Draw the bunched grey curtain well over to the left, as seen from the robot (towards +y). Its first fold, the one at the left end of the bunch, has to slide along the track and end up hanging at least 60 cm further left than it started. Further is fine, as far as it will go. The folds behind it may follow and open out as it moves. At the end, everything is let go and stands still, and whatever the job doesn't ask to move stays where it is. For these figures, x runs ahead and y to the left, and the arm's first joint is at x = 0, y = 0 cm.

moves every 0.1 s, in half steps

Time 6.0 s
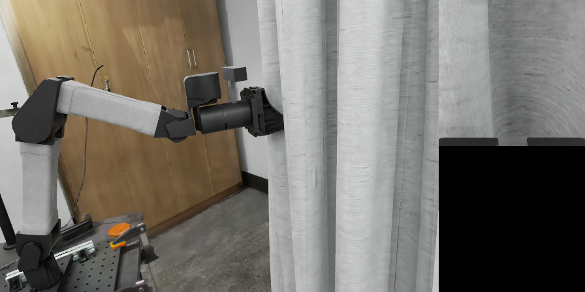C518 R536546411597503522522499402000

R434496609500484500500
R423496624500480500500
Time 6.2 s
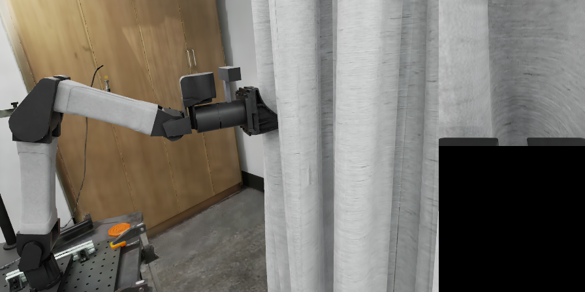C518 R533546415597504522522499402000

R431496610500480500500
R431496610501480498500
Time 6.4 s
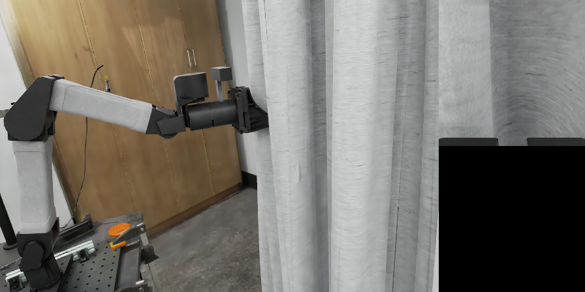C518 R529546421597504523523499403000

R429496614501480498500
R421496623503478499500
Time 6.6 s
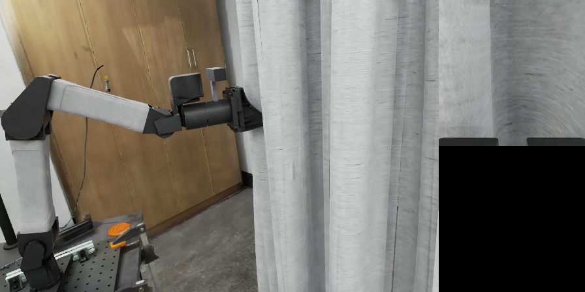C518 R526546425597504523523499403000

R430496612502478501500
R431496610503476499500
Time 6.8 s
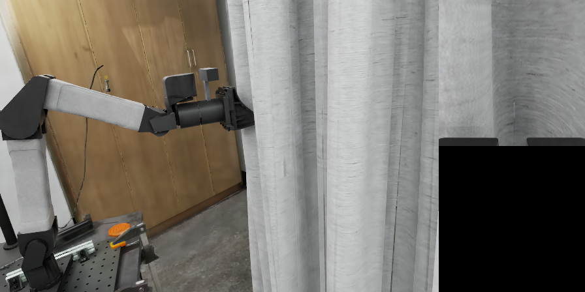C518 R522546430597504524525498403000

R429494614503476499500
R419496626503474499500
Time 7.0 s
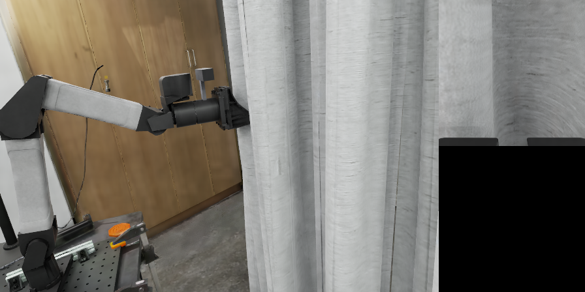C518 R519546434597504525525498403000

R428494615503474499500
R426494614504472498500
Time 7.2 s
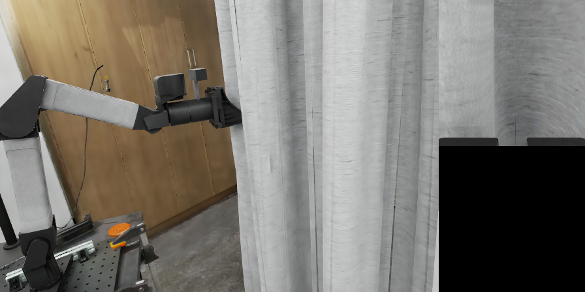C518 R515546440596505527527498404000

R425494616504472498500
R418494623504472498500
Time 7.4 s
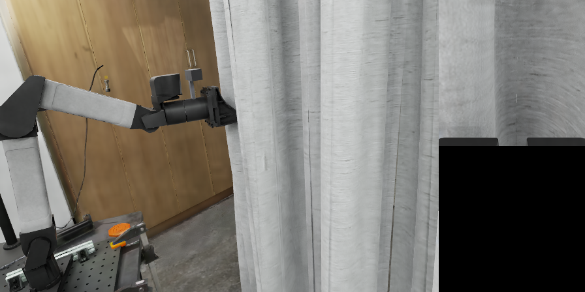C518 R511546445596505528528497404000

R428494611504472498500
R429494609504472498500
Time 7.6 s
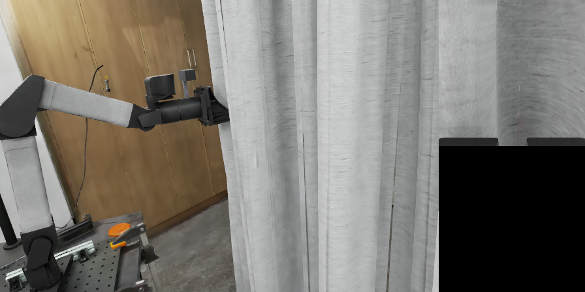C518 R507546451595505531531497405000

R430494607504472498500
R424494613504472498500
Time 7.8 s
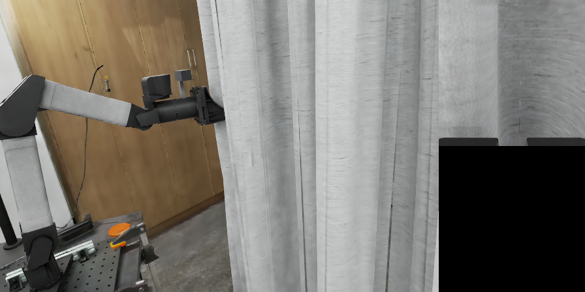C518 R504546456594505532533497405000

R433494602504472498500
R432494601504472498500
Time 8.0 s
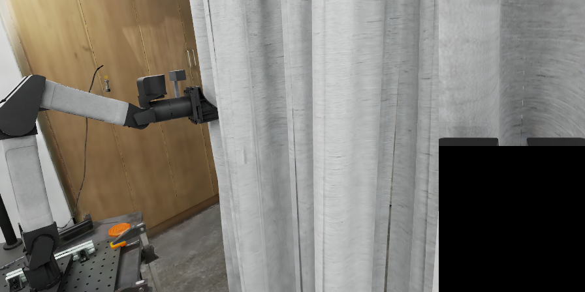C518 R500546461593505535535497407000

R433494600504474498500
R430494605505474499500
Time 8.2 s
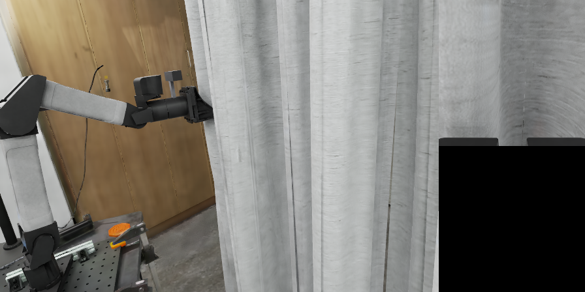C518 R495546468592504540540497408000

R442492589505478499500
R443492582503482499500
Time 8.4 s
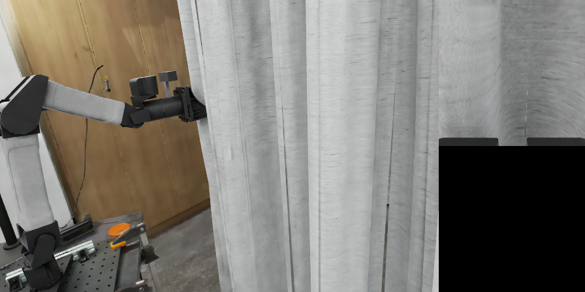C518 R490546474589504545545497411000

R443494578503484499500
R439492585503484499500
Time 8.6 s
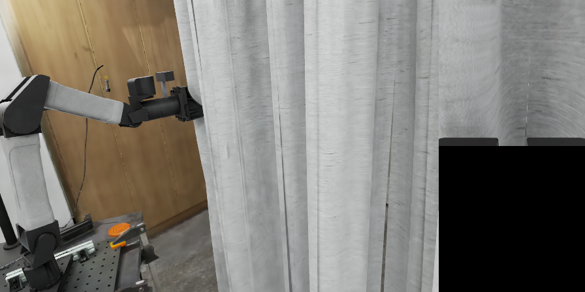C518 R487546479588504547547497412000

R447492576503484499500
R446492577503484499500
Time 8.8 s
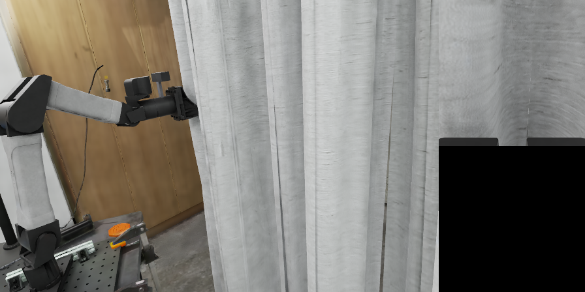C518 R483546484586504550550497414000

R446492577503484499500
R440492583503484499500
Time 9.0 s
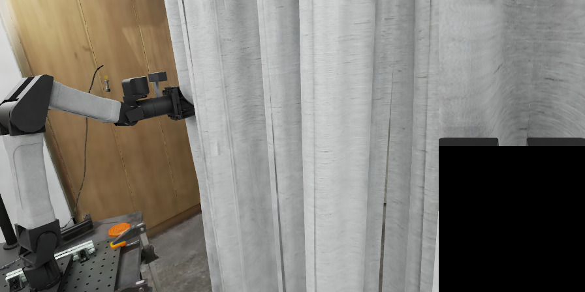C518 R479546489585504552552497415000

R450492570503486499500
R449492572503486499500
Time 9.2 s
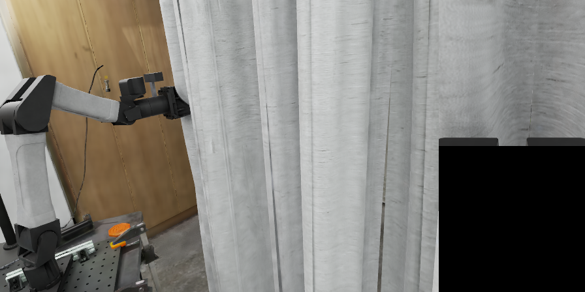C518 R475546495583503556556497417000

R449492572503486499500
R443492578503486499500
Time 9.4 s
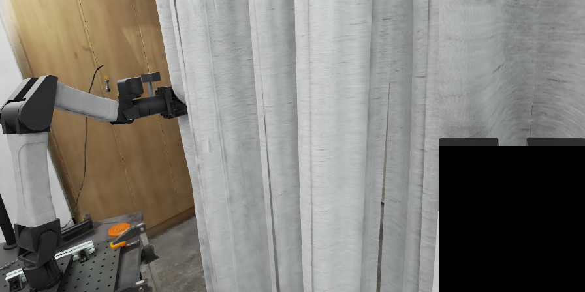C518 R471546500581503558558497419000

R453492565503486499500
R453494565502486501500
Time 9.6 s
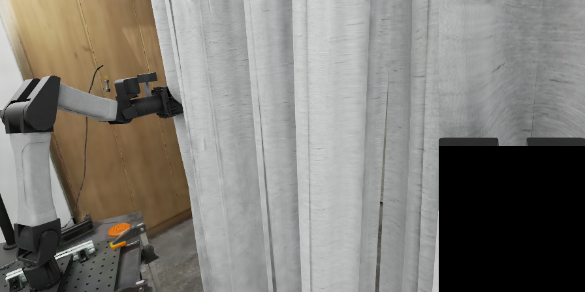C518 R467546505579503561561497421000

R452494567502486501500
R446494575503486499500
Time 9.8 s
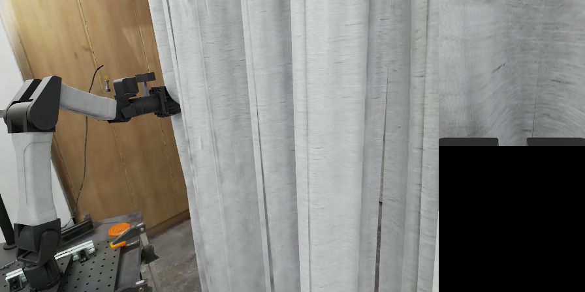C518 R464546510577504563564497423000

R454494564503488499500
R456494562503488499500
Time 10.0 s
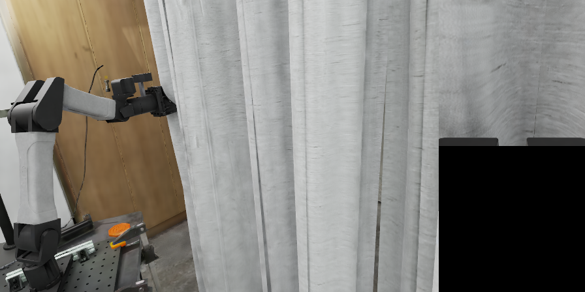C518 R460546516575503567567497425000

R452494564502488501500
R447494573502486501500
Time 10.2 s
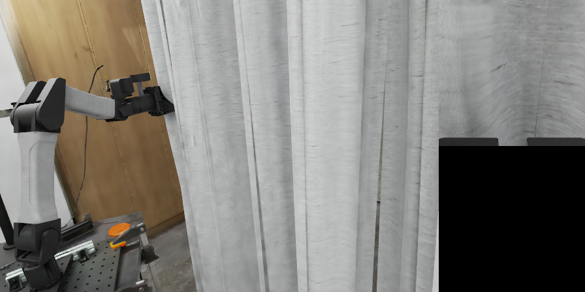C518 R456546521572504569569497428000

R458494558503488499500
R458494558503488499500
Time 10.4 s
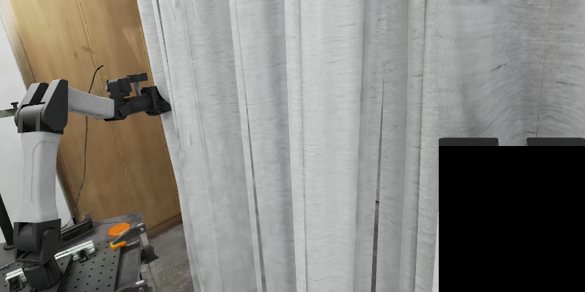C518 R452546526570504571571498430000

R451496562501486498500
R446494575503484499500
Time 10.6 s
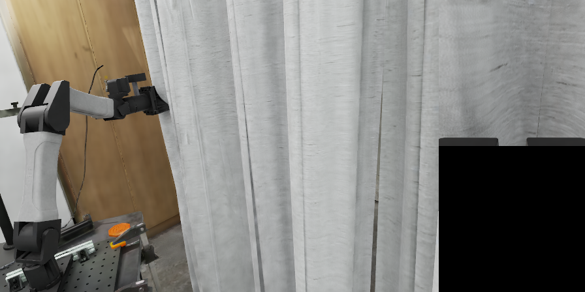C518 R449546530568504574574498432000

R458494558503486499500
R457494532500492500500
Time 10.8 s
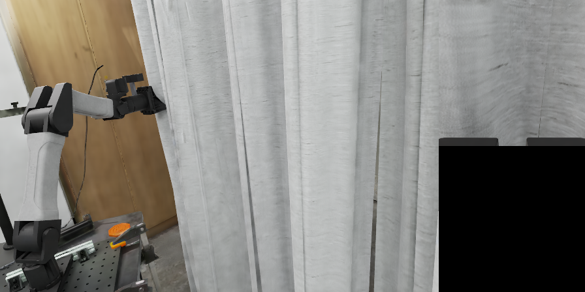C518 R445546535565503576576498435000

R458494507
R452490475
